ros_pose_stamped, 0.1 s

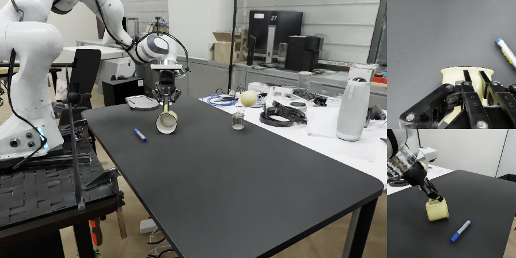R 507 94 112, -31 -52 -80, -86 51 0, 17. Camera 20 -1013 492, 46 81 -37, 87 -49 -1
pose: {position: {x: 0.5065, y: 0.0945, z: 0.1120}, orientation: {x: 0.469, y: -0.823, z: 0.160, w: 0.277}}
gripper: {position: 0.0169}

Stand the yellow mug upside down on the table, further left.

pose: {position: {x: 0.5059, y: 0.0952, z: 0.1314}, orientation: {x: 0.476, y: -0.842, z: 0.125, w: 0.220}}
gripper: {position: 0.0000}
